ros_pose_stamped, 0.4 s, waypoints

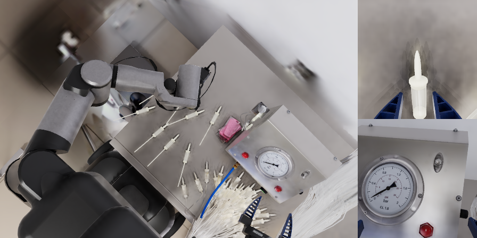R 338 -326 210, 93 25 -28, 26 -97 -1, 102. L 409 126 21, 0 0 -100, 14 -99 0, 29. Camera 287 50 1232, 4 3 -100, 70 -71 1
right_pose: {position: {x: 0.3384, y: -0.3260, z: 0.2103}, orientation: {x: -0.792, y: -0.101, z: -0.596, w: 0.081}}
right_gripper: {position: 0.1022}
left_pose: {position: {x: 0.4086, y: 0.1260, z: 0.0211}, orientation: {x: -0.998, y: -0.068, z: -0.002, w: 0.001}}
left_gripper: {position: 0.0290}

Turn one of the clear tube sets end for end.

left_pose: {position: {x: 0.4086, y: 0.1260, z: 0.0151}, orientation: {x: -0.998, y: -0.066, z: -0.001, w: 0.001}}
left_gripper: {position: 0.0000}
